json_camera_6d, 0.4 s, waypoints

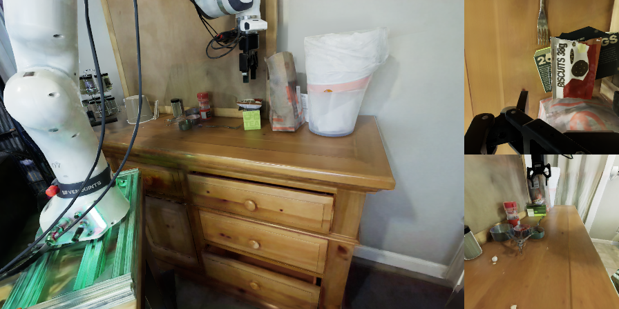R 70 -289 894, 7 90 43, 38 -43 82, 87. Camera 352, -9 -88 -46
{"arm": {"position": [0.070, -0.289, 0.894], "rotation": [-0.921, -0.108, 0.374, 0.383, -0.425, 0.820], "gripper": 0.087}}

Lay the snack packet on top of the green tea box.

{"done": true}
